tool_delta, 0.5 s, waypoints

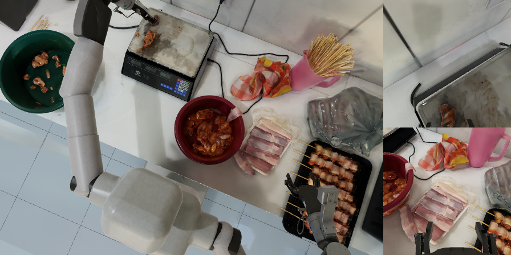R 373 833 -68, -3 64 77, 100 -3 6, 70. L -169 915 578, 37 90 22, 59 -5 -80, 60. Camera 1078, 0 99 12, 100 0 0

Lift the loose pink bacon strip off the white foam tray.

R395400629531489470500 L500500500500500500502
